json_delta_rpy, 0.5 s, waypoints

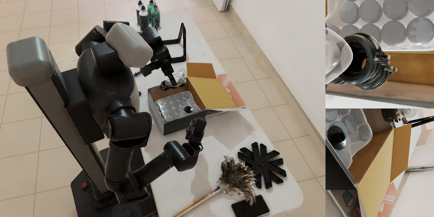R 395 -95 170, 55 72 -42, 75 -65 -12, 0. L 386 181 202, 31 -2 -95, 6 100 0, 55. Camera -65 -655 1242, 25 53 -81, 91 -42 0

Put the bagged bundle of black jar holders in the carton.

{"right": {"position": {"x": 0.1, "y": -0.1, "z": -0.1}, "rotation": {"roll": 0.0, "pitch": 0.1, "yaw": 0.0}}, "left": {"position": {"x": 3.1, "y": 4.9, "z": -28.1}, "rotation": {"roll": 0.0, "pitch": -0.2, "yaw": 0.6}, "grip": 0.16}}
